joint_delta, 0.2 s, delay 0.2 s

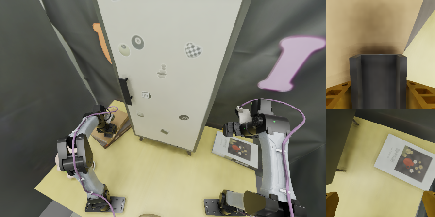R joints -12 77 98 -83 -6 -12, 272 -351 319, 48 1 -88, 2 -100 0, 93. L joints 11 105 81 -50 4 14, 399 377 111, 29 -1 -96, -7 -100 -1, 50. Camera -111 -5 889, 68 2 -73, 2 -100 -1

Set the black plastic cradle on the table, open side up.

L465390407478544610490
